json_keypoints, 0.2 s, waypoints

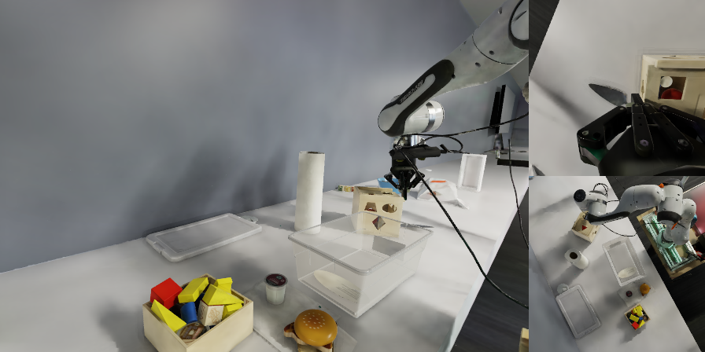R 446 -369 133, -10 -9 -99, 80 58 -13, 0. Camera 135 594 359, 72 -67 -19, -67 -74 3
{"arm": {"points": [457.7, -359.0, 251.8, 438.2, -375.3, 134.0, 454.3, -363.6, 131.5]}}

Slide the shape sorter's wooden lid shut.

{"arm": {"points": [472.5, -358.5, 249.5, 450.7, -373.7, 132.0, 467.0, -362.2, 129.2]}}
